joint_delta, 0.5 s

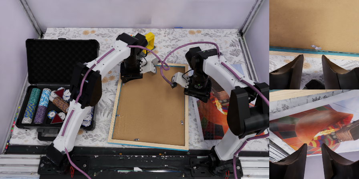R joints 14 97 73 -70 4 -60, 270 -275 98, -3 -8 -100, 96 -27 -1, 29. L joints -34 141 130 -78 3 55, 400 67 51, 0 -5 -100, -100 -2 0, 34. Camera -186 -5 929, 51 3 -86, 2 -100 -2

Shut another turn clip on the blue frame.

R628408360548474609509 L501497496495491491501
